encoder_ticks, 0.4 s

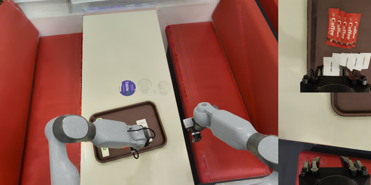R joints 59 51 -119 92 37 -14 -53, 487 -259 94, 0 0 -100, 95 30 0, 52. L joints -47 -81 110 -97 73 -30 12, 484 -14 49, 26 -13 -96, 91 37 20, 42. Camera 61 -6 1308, 50 3 -87, 4 -100 -1
2717,2631,693,3098,2473,1892,1443,52,1514,1128,3303,943,2876,1703,2187,42

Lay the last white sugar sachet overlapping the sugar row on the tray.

2717,2631,693,3098,2473,1892,1443,54,1545,1132,3300,955,2938,1702,2180,0
